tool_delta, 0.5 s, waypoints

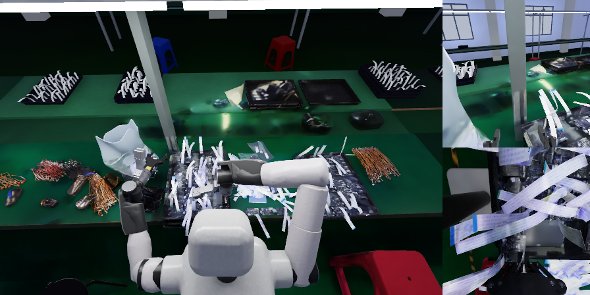R 16 950 414, 1 100 -1, -4 1 100, 3. L -334 877 660, 21 24 95, 97 3 -22, 70. Camera 1077, 0 78 63, 100 0 0

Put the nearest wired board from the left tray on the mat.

R410519504497501500497
